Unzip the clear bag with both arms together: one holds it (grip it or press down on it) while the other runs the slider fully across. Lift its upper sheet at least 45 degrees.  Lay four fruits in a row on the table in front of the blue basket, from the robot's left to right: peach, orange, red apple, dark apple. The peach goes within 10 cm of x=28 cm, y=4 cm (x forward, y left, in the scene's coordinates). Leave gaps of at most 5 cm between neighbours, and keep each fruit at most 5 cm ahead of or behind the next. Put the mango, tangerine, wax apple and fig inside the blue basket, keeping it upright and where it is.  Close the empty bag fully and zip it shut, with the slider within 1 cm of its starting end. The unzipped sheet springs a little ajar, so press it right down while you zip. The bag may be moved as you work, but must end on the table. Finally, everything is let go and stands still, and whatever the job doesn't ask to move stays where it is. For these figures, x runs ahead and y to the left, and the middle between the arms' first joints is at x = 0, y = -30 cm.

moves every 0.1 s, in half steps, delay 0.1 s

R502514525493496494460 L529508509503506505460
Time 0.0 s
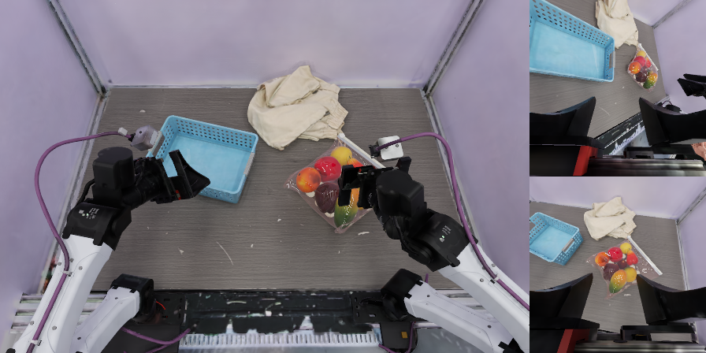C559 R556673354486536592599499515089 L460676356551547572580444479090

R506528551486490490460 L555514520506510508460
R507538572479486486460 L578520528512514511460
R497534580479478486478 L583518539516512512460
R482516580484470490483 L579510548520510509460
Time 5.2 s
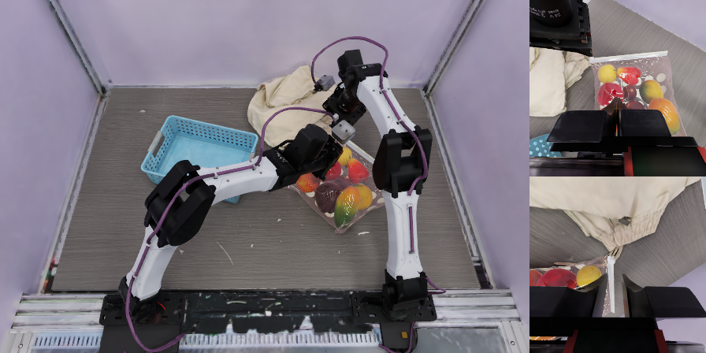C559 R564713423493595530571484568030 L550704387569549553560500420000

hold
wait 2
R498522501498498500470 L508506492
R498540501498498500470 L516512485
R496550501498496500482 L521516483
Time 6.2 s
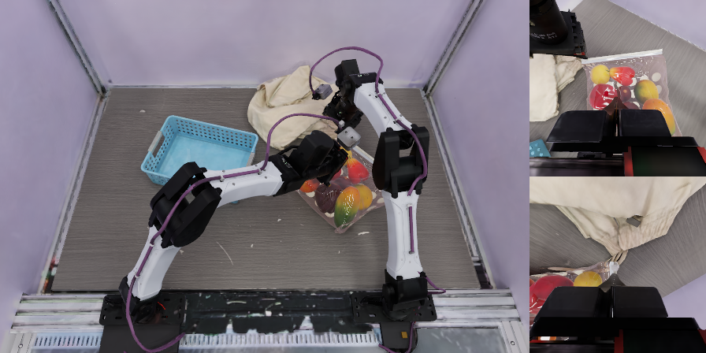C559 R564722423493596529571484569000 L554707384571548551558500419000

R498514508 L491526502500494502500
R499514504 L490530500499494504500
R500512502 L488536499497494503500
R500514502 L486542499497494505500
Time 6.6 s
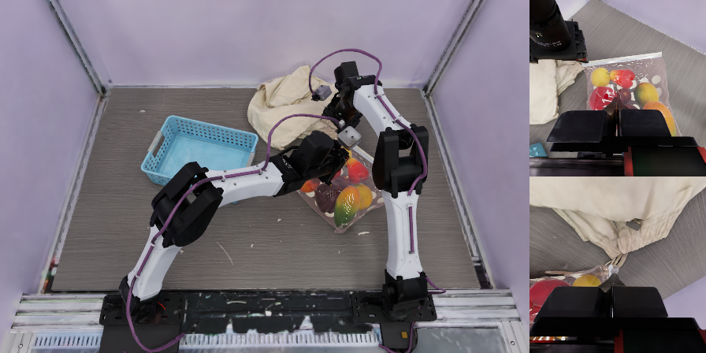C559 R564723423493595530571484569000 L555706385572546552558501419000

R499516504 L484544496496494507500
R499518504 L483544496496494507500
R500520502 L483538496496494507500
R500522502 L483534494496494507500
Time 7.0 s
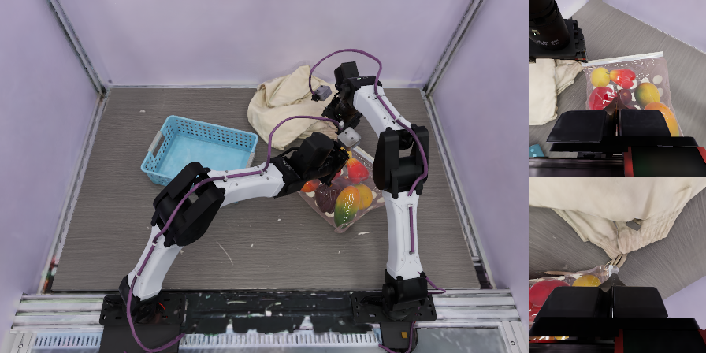C559 R564723423493595530571483569000 L555708385572546552558501419000

R500522502 L484532496497494505500
R500522502 L484532496497496505500
R500522502 L487528495495496505500
R500522502 L487524493494496507500
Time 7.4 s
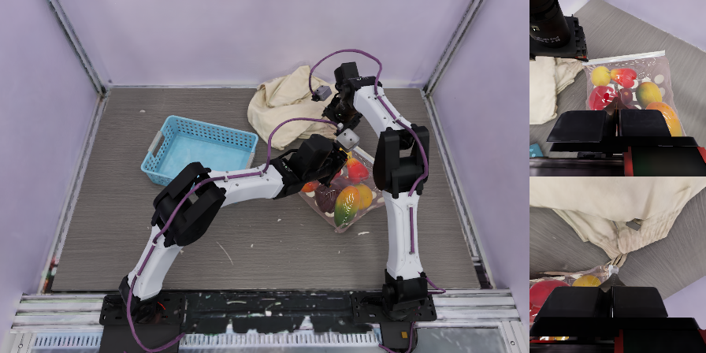C559 R564723423493595531571483569000 L554709386572545553559501419000

R501520502 L487524493494498507500
R500520502 L487524493494498507500
R500518502 L489522493494500507500
R501516502 L489520493494500509500
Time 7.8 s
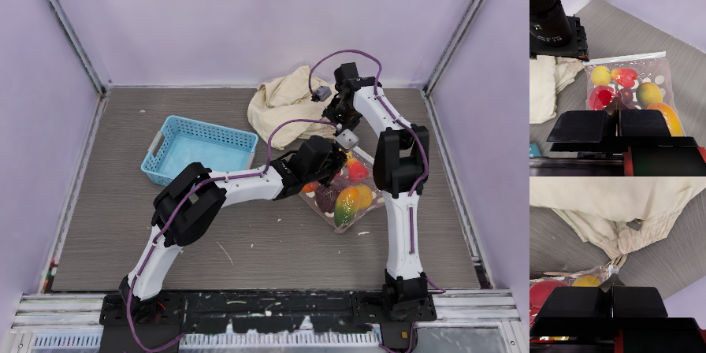C559 R564723423493595531571483569000 L554709386571544554560500420000

R500516502 L489520493494500509500
R501516502 L489520493494500509500
R500516502 L491518494496500507500
R500514502 L491518494496500507500
R500514502 L491516494496500507500
R500514502 L493514494496500507500
R500514502 L493514494497502505500
R500514502 L493514494497502505500
R500514502 L493514494497500505500
R500512502 L493514494497500505500
R501514502 L493514496497500505500
R500514502 L493514494497500505500
R500514502 L493514496497500505500
R501512502 L493512494497500505500
R500512502 L493512496497500505500
R500512502 L493514496497500505500
R500512502 L493512494
R499502504 L495512495
R499492504 L493512496
R497492505 L495512495
R494492509 L495512495
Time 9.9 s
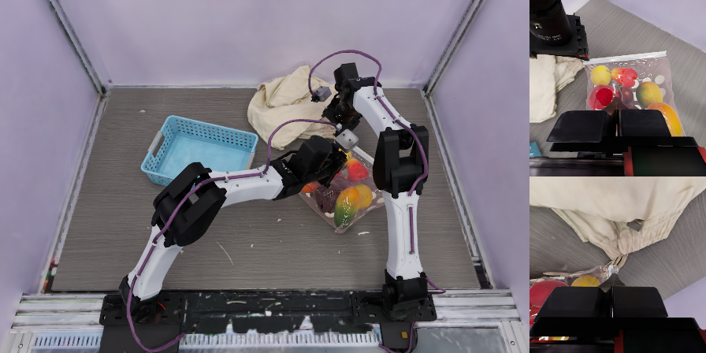C559 R564724423493595530570483569000 L554710386571545554561500420000

R494496509 L495512497
R494498509 L495514495
R496502509 L495512495
R496506507 L495512497
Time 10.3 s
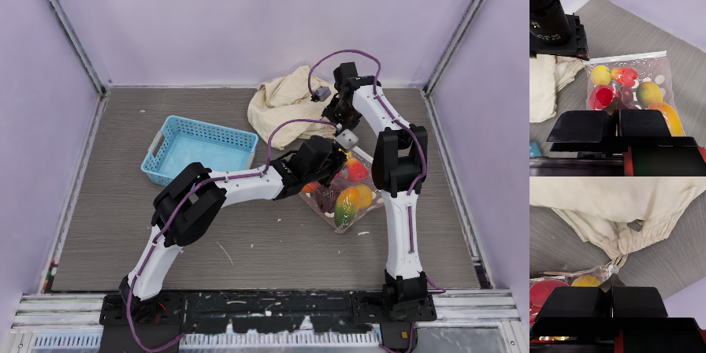C559 R564724424494595529570484569000 L554710386571545554561501421000

R496508507 L495512497
R496510507 L495512497
R494510507 L495512497
R496510507 L495514495
R494510507 L495514495
R496510507 L495512495
R496510507 L495512495
R496508507 L495514495
R496510507 L495514495
R496508507 L495512497
R494510507 L495512495
R494510507 L495512495
R494510507 L495512495
R496510507 L495512497
R496510507 L495512495
R497494505 L495514495
R499478506 L495512495
R496476507 L495512495
R494472507 L495512495
R494474509 L495512497
R494476509 L495512497
R494480509 L495512497
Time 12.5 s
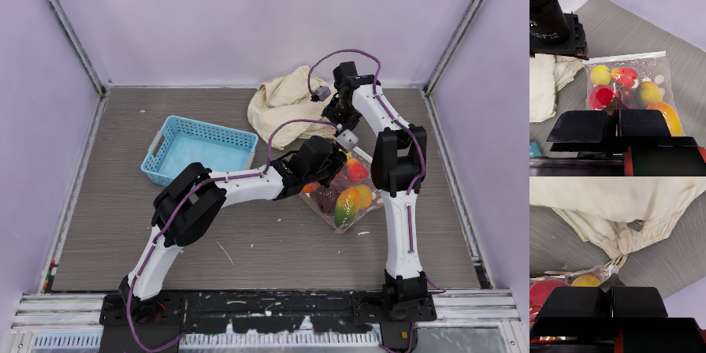C559 R564723423494596528570484570000 L554710385571546554561501420000

R494484509 L495512497
R494490509 L495512497
R494494509 L495512497
R494498509 L495512497
R494502509 L495512497
R496504507 L495512497
R496506507 L495512497
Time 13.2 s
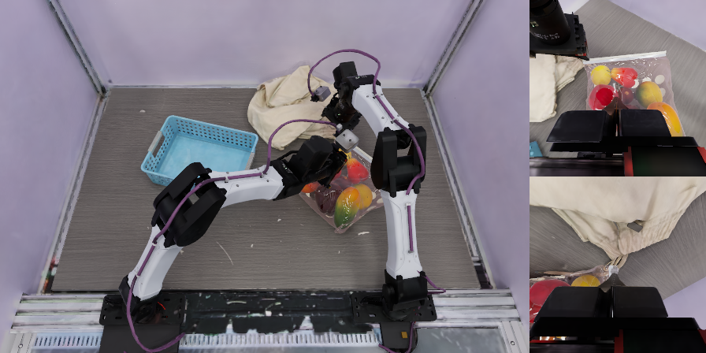C559 R564724424494596528570484570000 L554710386570546554561501421000

R496508507 L495512497
R496510507 L495514495
R496508507 L495514495
R496508507 L495514495
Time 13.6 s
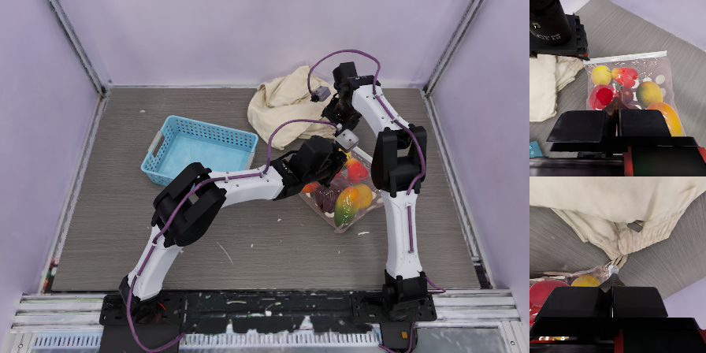C559 R564724424494596529570484569000 L554710386570545555561501421000

R496510507 L495514495
R496510507 L495514495
R496508507 L495514495
R496508507 L495514495
R496508507 L495514495
R496508507 L495514495
R496508507 L495514495
R496508507 L495514495
R496508507 L495514495
R496508507 L495514495
R496508507 L495514495
R500510502 L495514495
R504510499 L495514495
R510510494502502500500 L495514495
R515510487498502500500 L495514495
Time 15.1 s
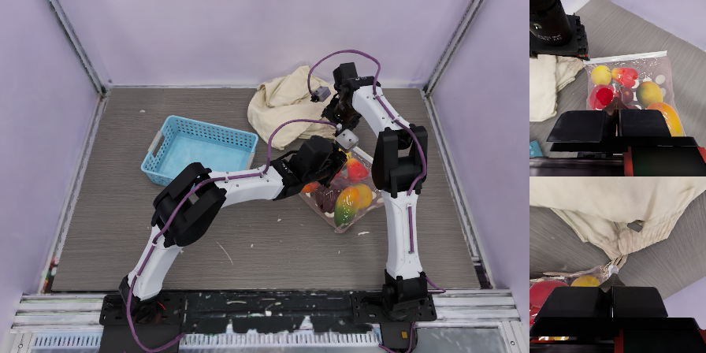C559 R564724424494595530570483569000 L554710386570545555561501421000

R519510482 L495514495
R522510477495502497500 L495514495
R523510473493502496500 L495514495
R526510469491502496500 L495514495
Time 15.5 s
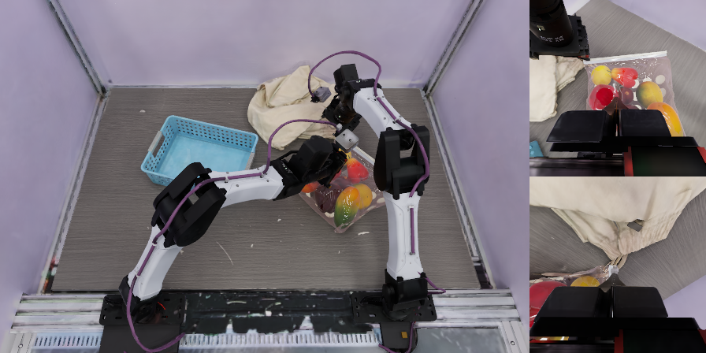C559 R564724423493594533570481569000 L554710386570545555561501421000

R531510466489502495500 L495512495
R534512461487504495500 L495512495
R534512461484504496500 L495514495
R534512461484506496500 L495512495
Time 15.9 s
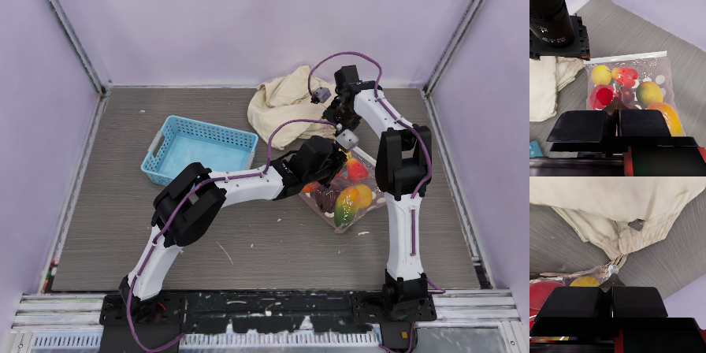C559 R564724423493594535568479570000 L554710386570546555561501421000

R534512461483506496500 L495512495
R534512461483506496500 L495514495
R534512461483506496500 L495512495
R534512461483506496500 L495514495
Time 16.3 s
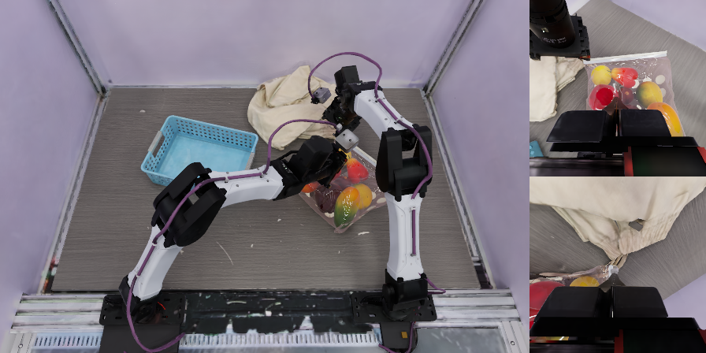C559 R564724423493594535568479570000 L554710386570546555561501421000

R534512461483506496500 L495512495
R532512461483506496500 L495514495
R534512461483506496500 L495514495
R534512461483506496500 L495512495
R534512461483506496500 L495512495
R534512461483506496500 L495514495
R532512461483506496500 L495512495
R532512461483506496500 L495514495
R500500500500500500500 L495512495
L495512495
L495514495
R506500500 L495512495
R508492500494506500500 L495512495
R510484502488510499500 L495512495
R505478503488508499500 L495512495
R502470507494508500500 L495512495
R498470510500506502500 L495512495
R497470514503506503500 L495512497
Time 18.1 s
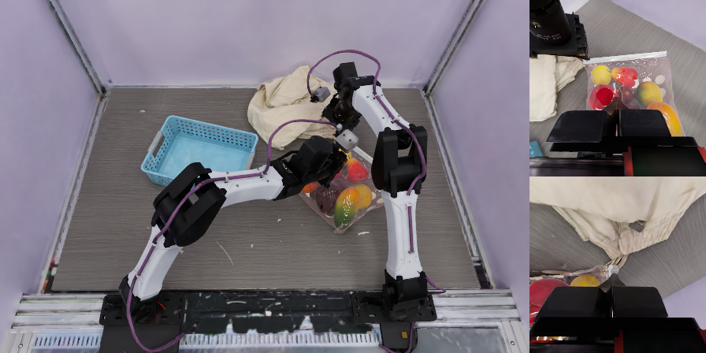C559 R564723424494596529568483571000 L554710385570546555561501421000

R497472514503506503500 L495512497
R497476512505506503500 L495512497
R498476510505506503500 L497512497
R498476510505506503500 L495512497
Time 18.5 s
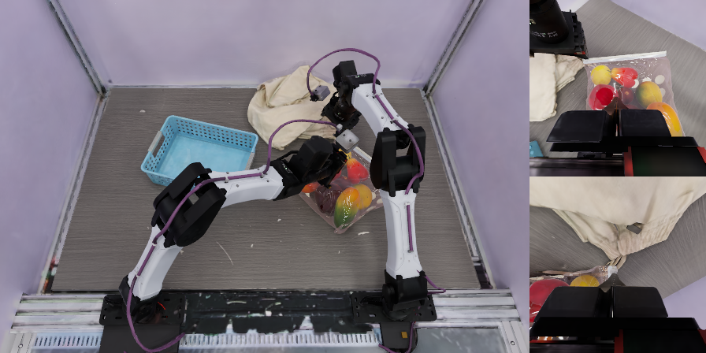C559 R564723424494596528569484571000 L554710385570546555561501421000

R498476510505506503500 L495512497
R496476509505506503500 L497512497
R498476510505506503500 L497512497
R498478508505506503500 L495512497
R500482500 L495512497
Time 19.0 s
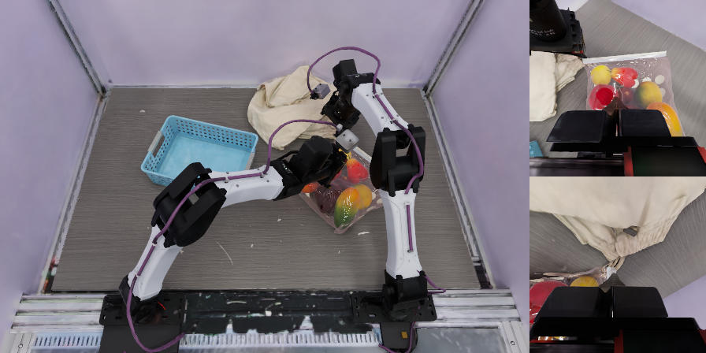C559 R563722426493595531570482569000 L554710385570546555561501421000

R500486492 L495512497
R500486490 L495512497
R502486490 L495512497
R502488490 L495512497
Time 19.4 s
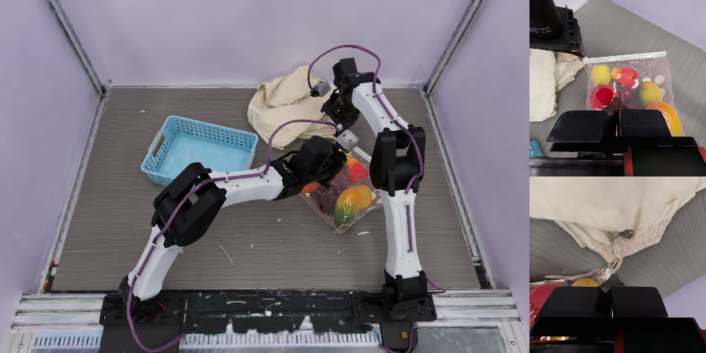C559 R563722427493595532571482568000 L554710385570546555561501421000

R502490490 L495512497
R501490494 L495512497
R501490496 L495512497
R500490500 L495512497
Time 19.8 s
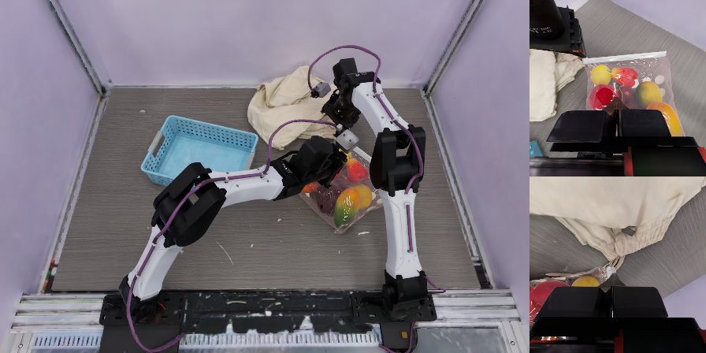C559 R563722425493595530571483568000 L554710385570546555561501421000

R500490500 L495512497
R500490502 L495512497
R500490502 L497512497
R500490502 L495512497
R500490502 L495512497
R500490502 L495512497
R500492502 L495512497
R500494502 L495512497
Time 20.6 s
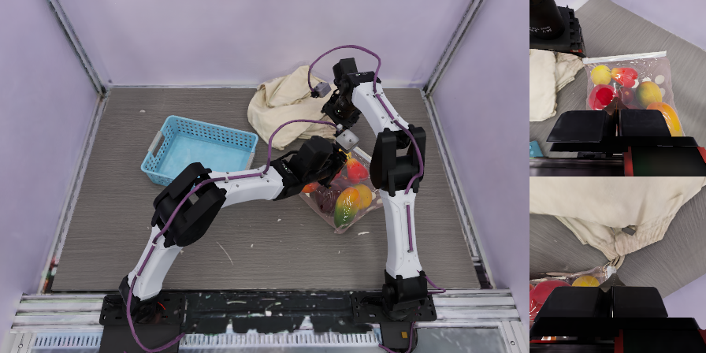C559 R563721425493595530571483568000 L554710385570546555561501421000

L495512497
L495512497
L495512497
L495512497
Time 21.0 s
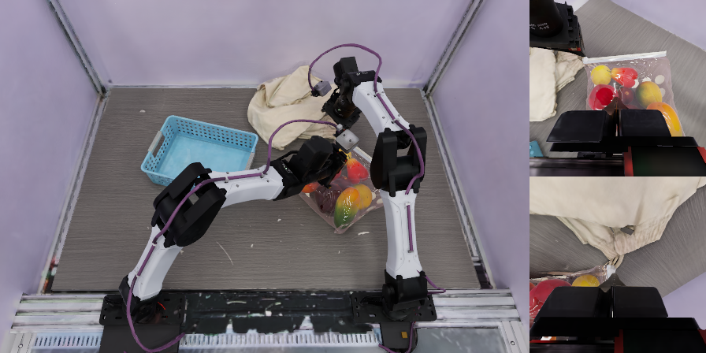C559 R563720425493595531571483568000 L554710385570546555561501421000

R496510499500498500500 L495512497
R492514498500496500500 L495512497
R493516496 L495512497
R493520496 L495512497
R492520498 L495512497
R493518502 L495512497
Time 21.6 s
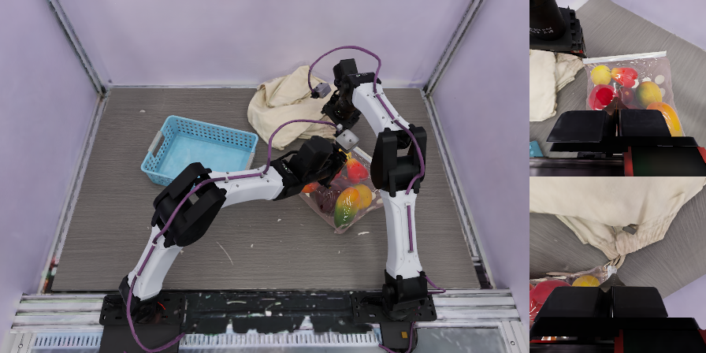C559 R563722425493595530571484568000 L554710385570546554561501421000

R493518502 L495512497
R493518502 L495512497
R494518500 L495512497
R494520500 L497512497
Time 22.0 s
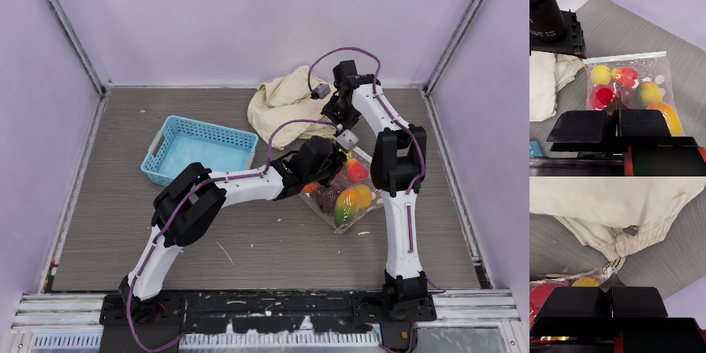C559 R563723425493595531571483568000 L554710385570546554561501421000

R494522500 L495512497
R494522499 L495512497
R494522499 L495512497
R494522499 L495512497
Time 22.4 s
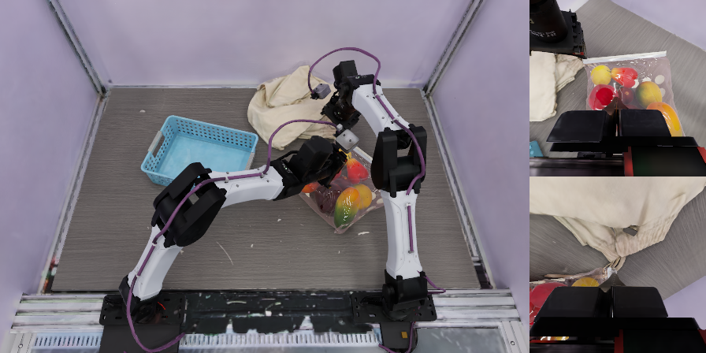C559 R563723425493595531571483568000 L554710385570546555561501421000

R494522499 L495512497
R494522500 L495512497
R494522499 L495512497
R494522499 L497512497
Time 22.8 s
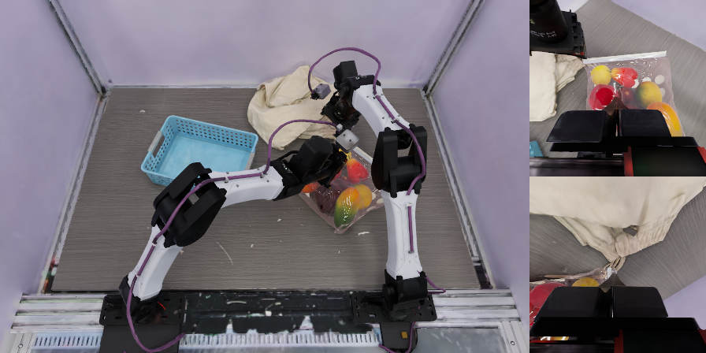C559 R563723425493595532571483568000 L554710385570546555561501421000

R494522499 L495512497
R494520499 L495512497
R496520499 L495512497
R496520499 L495512497
